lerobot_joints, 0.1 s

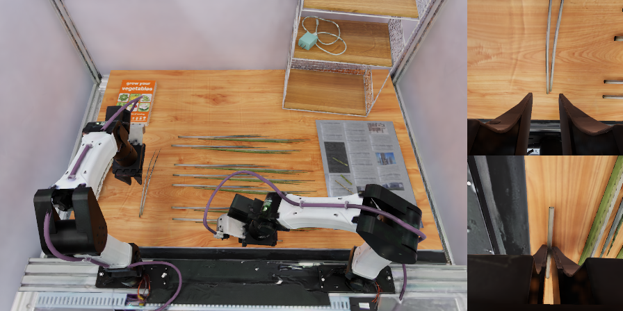R joints 69 93 52 -41 -4 -21, 103 -60 15, 0 17 -99, 100 0 0, 3. L joints 3 85 63 -59 0 3, 253 321 94, 16 1 -99, 0 -100 -1, 23. Camera -168 8 960, 50 2 -86, 2 -100 -2
{"right_j1.pos": 68.8, "right_j2.pos": 93.4, "right_j3.pos": 52.0, "right_j4.pos": -40.8, "right_j5.pos": -3.9, "right_j6.pos": -20.5, "right_grip.pos": 4, "left_j1.pos": 3.4, "left_j2.pos": 85.2, "left_j3.pos": 63.0, "left_j4.pos": -59.1, "left_j5.pos": -0.3, "left_j6.pos": 3.3, "left_grip.pos": 28}

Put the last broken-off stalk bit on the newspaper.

{"right_j1.pos": 67.0, "right_j2.pos": 88.7, "right_j3.pos": 56.3, "right_j4.pos": -50.7, "right_j5.pos": -4.2, "right_j6.pos": -22.4, "right_grip.pos": 2, "left_j1.pos": 3.4, "left_j2.pos": 85.2, "left_j3.pos": 63.0, "left_j4.pos": -59.1, "left_j5.pos": -0.3, "left_j6.pos": 3.3, "left_grip.pos": 29}
